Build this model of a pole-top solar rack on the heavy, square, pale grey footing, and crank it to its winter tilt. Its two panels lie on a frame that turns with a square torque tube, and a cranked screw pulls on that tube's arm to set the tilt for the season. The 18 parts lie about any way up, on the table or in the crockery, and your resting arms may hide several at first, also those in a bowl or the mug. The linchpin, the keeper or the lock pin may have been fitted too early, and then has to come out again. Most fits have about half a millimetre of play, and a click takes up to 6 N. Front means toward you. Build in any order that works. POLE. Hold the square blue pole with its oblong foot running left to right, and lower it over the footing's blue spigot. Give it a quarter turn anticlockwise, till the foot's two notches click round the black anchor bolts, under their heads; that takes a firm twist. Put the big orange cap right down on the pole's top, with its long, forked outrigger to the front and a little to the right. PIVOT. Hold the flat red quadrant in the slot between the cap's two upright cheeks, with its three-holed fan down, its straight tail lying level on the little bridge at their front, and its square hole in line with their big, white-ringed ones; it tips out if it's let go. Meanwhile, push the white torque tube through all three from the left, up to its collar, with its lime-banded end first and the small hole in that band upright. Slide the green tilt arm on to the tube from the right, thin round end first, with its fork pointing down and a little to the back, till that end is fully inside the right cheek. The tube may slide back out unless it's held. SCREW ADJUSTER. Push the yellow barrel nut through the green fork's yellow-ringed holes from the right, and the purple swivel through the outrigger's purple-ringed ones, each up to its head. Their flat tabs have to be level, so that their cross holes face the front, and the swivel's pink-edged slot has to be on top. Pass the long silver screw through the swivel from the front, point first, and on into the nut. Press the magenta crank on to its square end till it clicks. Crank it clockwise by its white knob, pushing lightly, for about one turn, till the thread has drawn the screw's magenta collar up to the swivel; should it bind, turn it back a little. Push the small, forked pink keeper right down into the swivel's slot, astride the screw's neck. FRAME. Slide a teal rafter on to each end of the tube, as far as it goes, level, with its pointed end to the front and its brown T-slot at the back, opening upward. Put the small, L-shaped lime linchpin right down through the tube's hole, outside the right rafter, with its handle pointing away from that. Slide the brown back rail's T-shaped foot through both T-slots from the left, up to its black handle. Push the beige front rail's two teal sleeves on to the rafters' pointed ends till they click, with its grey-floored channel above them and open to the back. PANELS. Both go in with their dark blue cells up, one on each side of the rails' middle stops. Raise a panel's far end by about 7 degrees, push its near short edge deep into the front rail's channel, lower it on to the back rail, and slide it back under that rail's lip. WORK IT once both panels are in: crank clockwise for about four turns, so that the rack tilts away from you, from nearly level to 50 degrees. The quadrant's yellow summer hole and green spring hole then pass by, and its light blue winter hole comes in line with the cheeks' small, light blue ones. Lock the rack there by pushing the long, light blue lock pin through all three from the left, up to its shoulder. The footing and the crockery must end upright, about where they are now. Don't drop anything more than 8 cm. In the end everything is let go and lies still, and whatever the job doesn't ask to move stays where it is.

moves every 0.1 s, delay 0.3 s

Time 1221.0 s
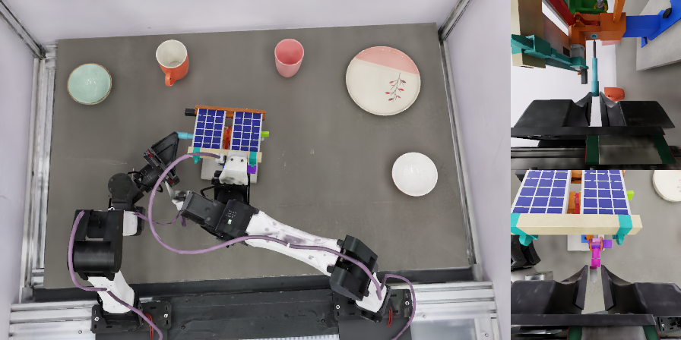C575 R486821326508563578600497493026 L449825357575499566499600502015

R501499495498498502500
R501498496498498502500
R500499497
R499500498
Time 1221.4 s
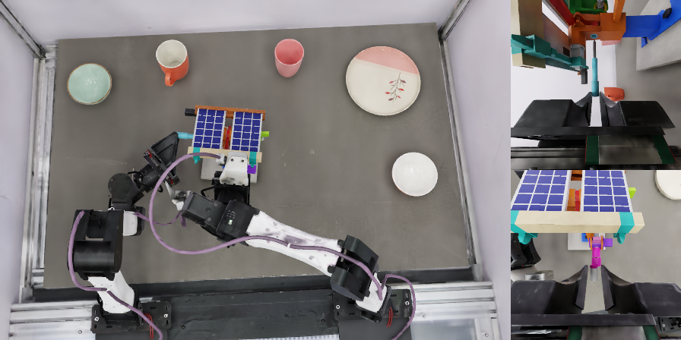C575 R486821325507563577600498493026 L449825357575499566499600502015

R499502499
R500503500
R500502500
hold
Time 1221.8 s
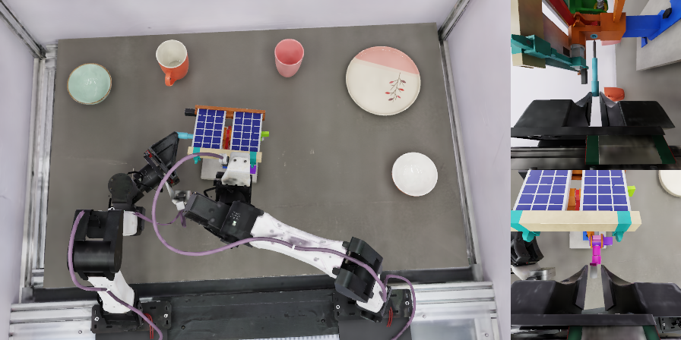C575 R486820324504564576600501494026 L449825357575499566499600502015

hold
hold
hold
hold
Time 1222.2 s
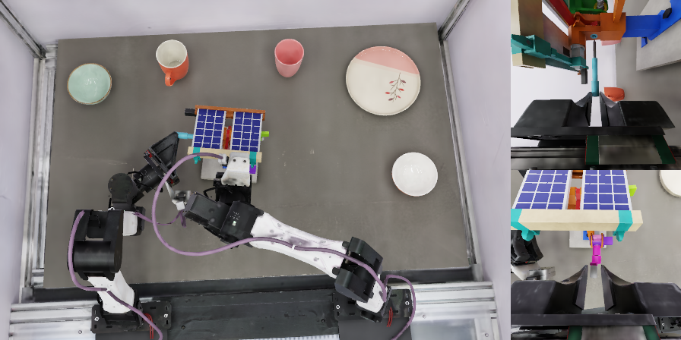C575 R486820324504564576600500494026 L449825357575499566499600502015

hold
R500501500500500499495
R501501501500500499495
R501501501500500499495
R501501501500500499495
R500501500500500499495
R500501500500500499495
R500501500500500499495
